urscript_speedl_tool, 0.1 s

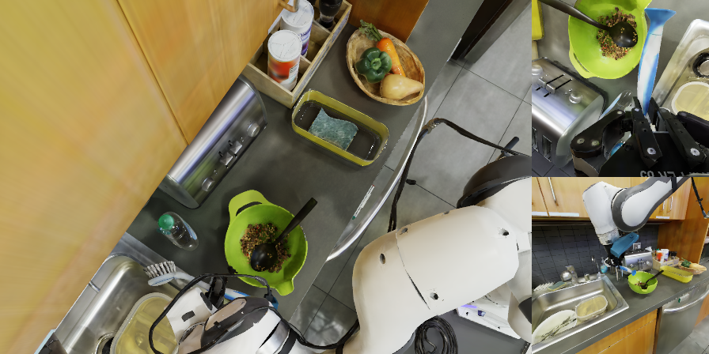R -100 997 17, -5 90 43, -27 41 -87, 16. Camera 1194, 0 97 24, 100 0 0

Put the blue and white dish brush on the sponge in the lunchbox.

speedl(in_tool([0.186, -0.203, -0.030, -0.07, 0.11, 0.07]), a=5)
rq_move(255)
